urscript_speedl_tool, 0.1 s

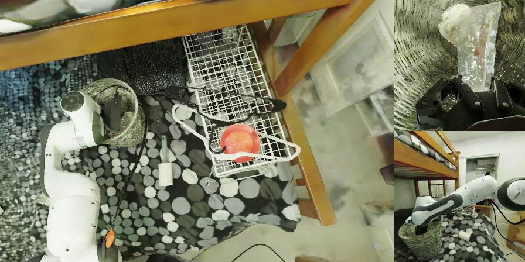R -409 955 287, -10 99 9, -1 9 -100, 50. Camera 1070, 1 97 26, 100 -1 0

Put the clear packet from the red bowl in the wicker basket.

speedl(in_tool([0.014, 0.007, 0.040, 0.00, 0.00, 0.00]), a=5)
rq_move(227)
